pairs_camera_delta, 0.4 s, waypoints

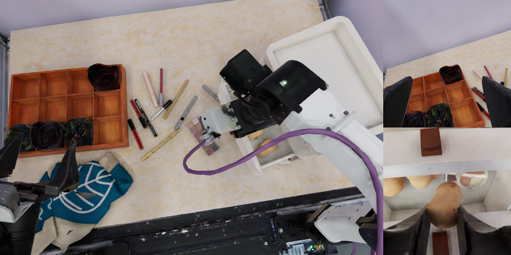R 161 -33 611, -2 14 99, -35 -93 13, 30. L -272 31 452, 15 -98 10, 98 16 11, 89. Camera 764, 0 -23 -97

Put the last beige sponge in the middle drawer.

R: position x=-5 y=+5 z=+36 rotation rx=-5.8 ry=+1.8 rz=-0.7 grip=+23
